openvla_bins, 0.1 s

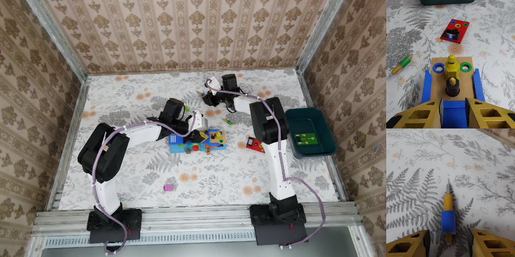R 69 -165 1139, -59 -19 79, 67 -66 34, 35. L 50 22 946, 87 22 43, 3 87 -50, 21. Camera 939, -2 -49 -87

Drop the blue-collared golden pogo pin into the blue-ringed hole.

127 127 130 128 128 128 97 128 128 128 128 128 128 55
